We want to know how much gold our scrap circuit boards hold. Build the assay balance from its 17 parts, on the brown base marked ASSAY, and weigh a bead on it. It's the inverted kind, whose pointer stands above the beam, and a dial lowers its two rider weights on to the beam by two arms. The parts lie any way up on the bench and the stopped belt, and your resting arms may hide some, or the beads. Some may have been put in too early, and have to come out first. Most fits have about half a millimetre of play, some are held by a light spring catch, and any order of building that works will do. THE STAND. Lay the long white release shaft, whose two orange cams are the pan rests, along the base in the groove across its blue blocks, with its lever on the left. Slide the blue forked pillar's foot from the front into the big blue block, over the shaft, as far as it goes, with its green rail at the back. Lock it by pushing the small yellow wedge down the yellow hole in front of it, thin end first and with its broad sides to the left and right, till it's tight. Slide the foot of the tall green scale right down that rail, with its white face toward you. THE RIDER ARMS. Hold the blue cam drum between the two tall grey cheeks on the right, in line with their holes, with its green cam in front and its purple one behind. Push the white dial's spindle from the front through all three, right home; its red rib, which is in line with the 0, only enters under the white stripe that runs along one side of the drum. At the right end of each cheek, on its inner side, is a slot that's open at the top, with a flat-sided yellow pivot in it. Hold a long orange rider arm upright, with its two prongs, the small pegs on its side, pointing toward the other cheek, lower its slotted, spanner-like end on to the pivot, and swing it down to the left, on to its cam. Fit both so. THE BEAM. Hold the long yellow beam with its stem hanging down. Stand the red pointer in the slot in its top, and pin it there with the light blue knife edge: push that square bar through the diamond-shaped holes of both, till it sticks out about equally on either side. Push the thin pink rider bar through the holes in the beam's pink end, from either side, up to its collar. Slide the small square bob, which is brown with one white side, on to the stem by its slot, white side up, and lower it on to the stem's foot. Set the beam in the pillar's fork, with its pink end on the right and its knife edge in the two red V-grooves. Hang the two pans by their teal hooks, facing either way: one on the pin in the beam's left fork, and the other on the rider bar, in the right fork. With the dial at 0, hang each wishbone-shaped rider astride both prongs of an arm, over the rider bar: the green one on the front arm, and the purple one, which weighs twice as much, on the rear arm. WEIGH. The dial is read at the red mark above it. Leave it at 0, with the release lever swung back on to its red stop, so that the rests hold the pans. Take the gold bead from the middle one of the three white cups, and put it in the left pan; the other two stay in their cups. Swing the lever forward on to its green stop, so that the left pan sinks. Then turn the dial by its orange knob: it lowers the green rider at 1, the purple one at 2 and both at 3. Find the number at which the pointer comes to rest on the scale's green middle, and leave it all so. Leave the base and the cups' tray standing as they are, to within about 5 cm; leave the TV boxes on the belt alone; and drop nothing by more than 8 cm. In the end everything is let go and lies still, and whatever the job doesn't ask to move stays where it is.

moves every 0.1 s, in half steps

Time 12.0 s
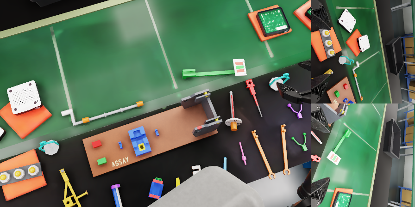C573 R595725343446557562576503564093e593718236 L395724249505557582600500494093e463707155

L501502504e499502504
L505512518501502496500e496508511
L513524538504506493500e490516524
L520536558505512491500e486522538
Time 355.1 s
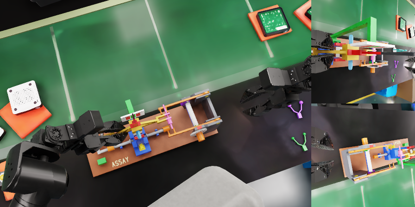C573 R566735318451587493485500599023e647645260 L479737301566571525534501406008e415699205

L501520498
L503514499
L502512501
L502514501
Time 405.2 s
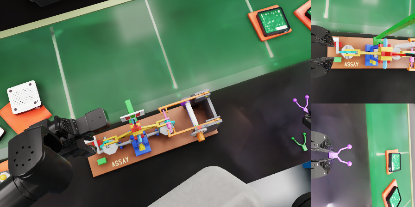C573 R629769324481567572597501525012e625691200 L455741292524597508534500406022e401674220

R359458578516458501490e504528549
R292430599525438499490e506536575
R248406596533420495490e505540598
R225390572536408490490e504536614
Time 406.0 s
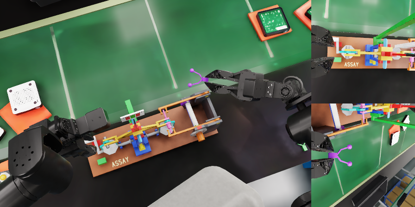C573 R536735339426559532503455589011e627700243 L455741292524597508534500406022e401674220

R391450447544420447490e503472614
R437470453540432443490e503464599
R475480471537446447490e504460583
R498486485533458454490e504462562
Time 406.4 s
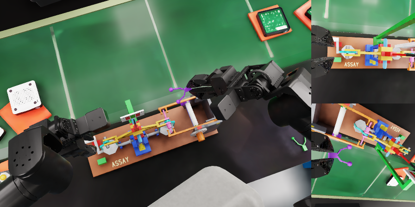C573 R526730331443579520445445563011e627693261 L455741292524597508534500406022e401674220

R510492495526472464490e503470543
R507494498515486479490e503482524
R500496500506494494490e501492511
R500496500
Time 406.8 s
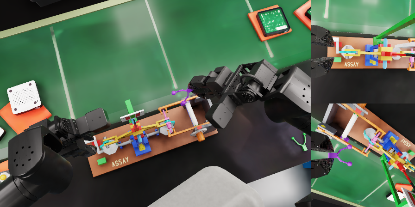C573 R527729331451584523433447552011e628689266 L455741292524597508534500406022e401674220

hold
hold
hold
R495502496501498498490e497502503
R488508490507492492490e491504510
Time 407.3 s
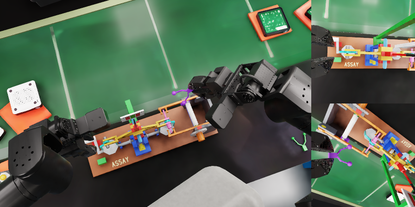C573 R527730331453585523431448550011e627689267 L455741292524597508534500406022e401674220

R476514482513482485490e483508516
R463518472519474481490e475512521
R458520468524468476490e468512528
R454520465530464472490e463510532
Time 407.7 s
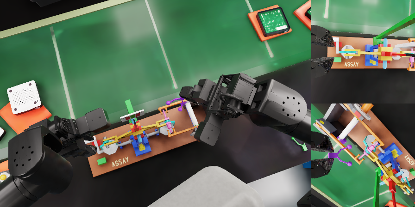C573 R521734326462588529415455528011e622691271 L455741292524597508534500406022e401674220

R455514469535462469490e460508536
R454508471537460468490e457506539
R457500476541462469490e457502539
R460492481545464470490e459498538
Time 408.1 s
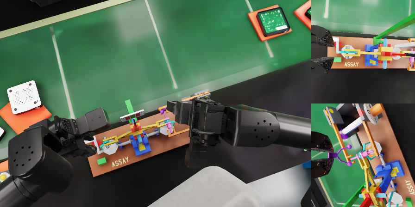C573 R514735321474585546404475492011e615692279 L455741292524597508534500406022e401674220

R465486485544468472490e462496536
R469482491541472475490e465494533
R475480492535476482490e471492527
R481482494525484487490e480494519
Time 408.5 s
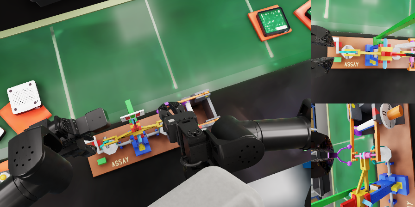C573 R509732320478573564404496471011e609691284 L455741292524597508534500406022e401674220

R489488496515490492490e486496512
R492492498507496498490e494498506
R496496499
R496498501
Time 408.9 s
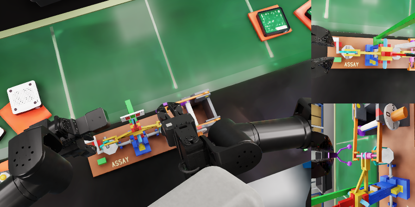C573 R508731320478571567405500468011e607691286 L455741292524597508534500406022e401674220

R497496501
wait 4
R498510499
R498518499
R501526496498498499490
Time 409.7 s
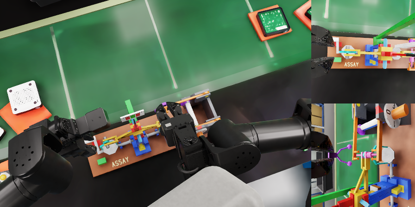C573 R507733320477570567405500468012e607691285 L455741292524597508534500406022e401674220

R501524498
R504522499
R504522499
R504520499
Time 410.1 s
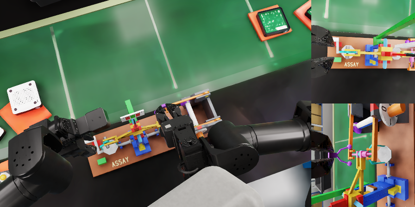C573 R507736320476570567406499467012e607692284 L455741292524597508534500406022e401674220

R504518499
R504516499
R503516499
R503514499
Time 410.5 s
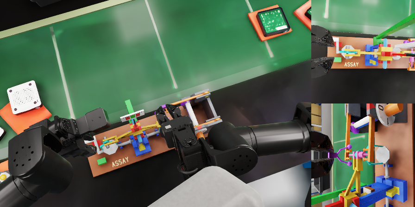C573 R508738320477570567405500467012e608692284 L455741292524597508534500406022e401674220

R503514499498498499490
R503514499
R506514500
R504514499
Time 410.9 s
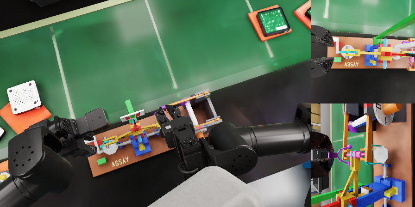C573 R507740320476571566406499466012e608693283 L455741292524597508534500406022e401674220

R503514499
R503514499
R503512499
R501512498
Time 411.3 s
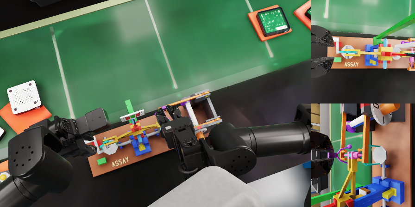C573 R508742320476571567406500466012e608693283 L455741292524597508534500406022e401674220

R503512499
R501510496
R501506498
R501506498
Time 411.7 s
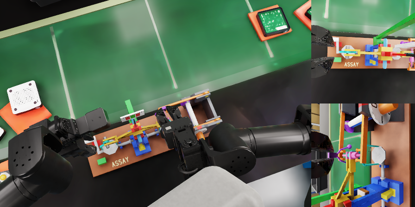C573 R508743320476571566406500466012e608693283 L455741292524597508534500406022e401674220

R501504498
R501504498
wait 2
R501502498500500500517
R500500500500500500517
R500500500500500500515
R500500500500500500506
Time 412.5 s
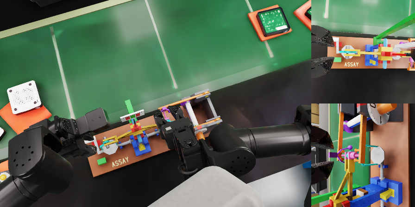C573 R508743320476571566406500467026e608693282 L455741292524597508534500406022e401674220

hold
hold
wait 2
R502494494
R503488490
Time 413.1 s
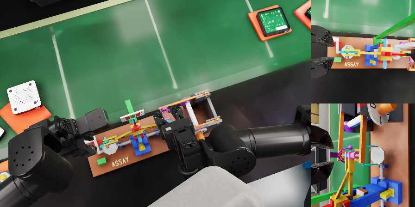C573 R508743320476571566406500467027e608693282 L455741292524597508534500406022e401674220

R506480481
R511474478
R512472474
R512472474
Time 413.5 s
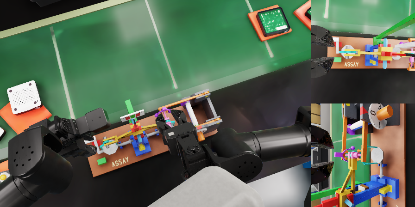C573 R510737314476571566406500466027e609693283 L455741292524597508534500406022e401674220

R507462485
R503450497
R501440504
R499440504
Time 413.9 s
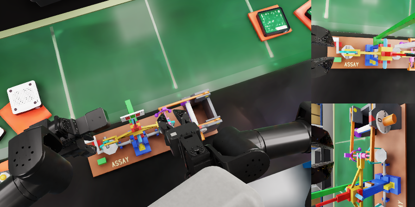C573 R511728313477572566406500467027e609691284 L455741292524597508534500406022e401674220

R497462503
R497484503
hold
hold
R501500498497502501500e503500499
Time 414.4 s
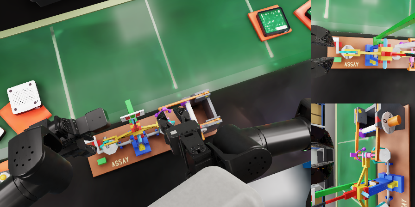C573 R510725313476571566406499467027e609690285 L455741292524597508534500406022e401674220

R504508493488506505500e509502492
R510516488477510512500e519504485
R515524484467518517500e531504474
R522528482458526521500e535506469
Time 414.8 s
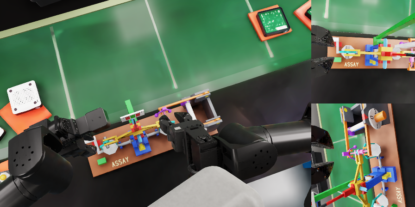C573 R512729310474581553404484478027e613690282 L455741292524597508534500406022e401674220

R525528480452532525500e541504462
R534524485450538526500e547500456
R540520487449542528500e552496453
R545518495449550528500e553490449
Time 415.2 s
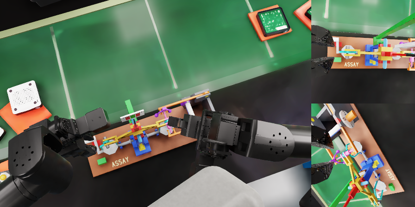C573 R517733306467590529409462516027e622690274 L455741292524597508534500406022e401674220

R554516502451554525500e553484451
R562514511454558521500e552476453
R570514517459560519500e552470453
R578516518462560515500e552464455
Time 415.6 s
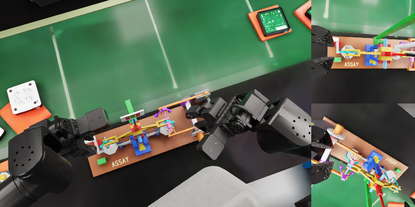C573 R528735308461591514429460558027e631686265 L455741292524597508534500406022e401674220

R585518516466558508500e545460462
R588520515470556503500e539458468
R586520508473550500500e535458475
R585518503476546495500e529458480
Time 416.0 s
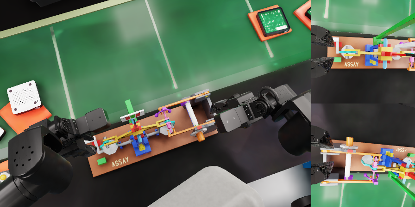C573 R547740311462592508466478591027e640677258 L455741292524597508534500406022e401674220

R578516499481540492500e523462486
R564514495485532493500e518466489
R555512492488526492500e514470494
R542510492490518493500e509478497
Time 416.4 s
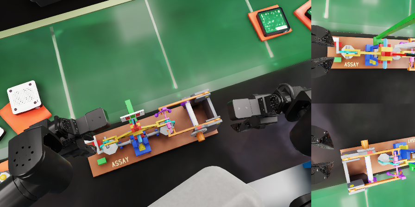C573 R559742310468595506487489598027e643671257 L455741292524597508534500406022e401674220

R525504495495508496500e505488497
R513502500e503494499
R506502500
hold
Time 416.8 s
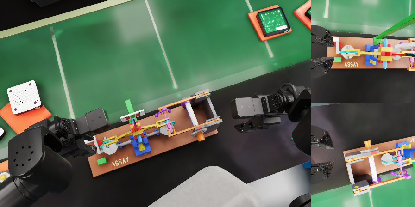C573 R561743310469595506489490599027e644670256 L455741292524597508534500406022e401674220

hold
hold
R504504501498504499500e499500502
R509512505497510501500e501500498
R517524512495518503500e503502490
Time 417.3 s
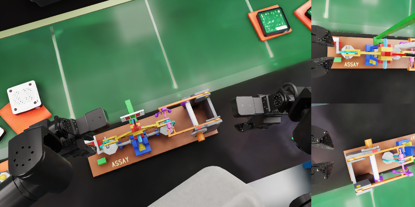C573 R562744310469595506492491599027e644669256 L455741292524597508534500406022e401674220

R529536513492528504500e502504486
R541544515492536506500e505504478
R557552513489544503500e506502475
R572560512487550500500e506502475
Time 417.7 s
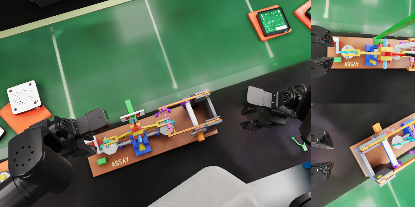C573 R571754314468594509521498598027e645670252 L455741292524597508534500406022e401674220

R586562506488554498500e508500469
R602564496487558496500e509498465
R614562485486558491500e509496465
R621558473485558489500e508494467
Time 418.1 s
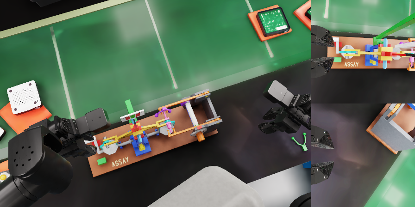C573 R589765314474596513555503584027e646669246 L455741292524597508534500406022e401674220

R623552461483558486500e508492467
R624544450484554485500e506490468
R615534446484548485500e506488468
R606526443484544485500e506488473
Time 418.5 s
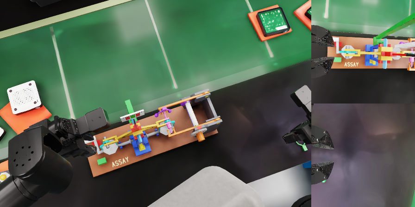C573 R616774304491599508585504553027e648667239 L455741292524597508534500406022e401674220

R592516447488538486500e505488476
R576510450489530488500e505490478
R555506458490522491500e503492484
R530502476494512494500e500496492
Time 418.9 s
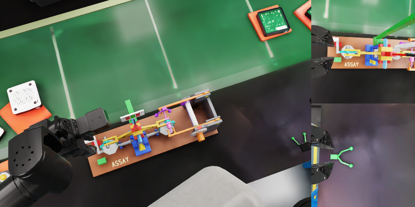C573 R630776295500600503593499536027e649665236 L455741292524597508534500406022e401674220

R512500489e499500496
R502500494
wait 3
R501504498
R500508500
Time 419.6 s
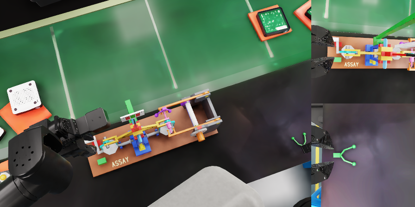C573 R631776294500600502594499534027e649665236 L455741292524597508534500406022e401674220

R501510498
R500510500
R500510500
R500510500
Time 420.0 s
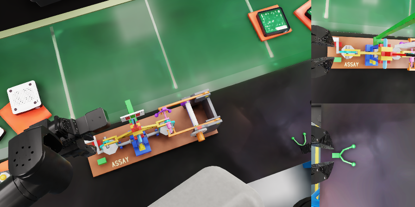C573 R630778294500600502594499534027e649665236 L455741292524597508534500406022e401674220

R500510500
R500508500e502492507
R502508501e502492507
R503510497
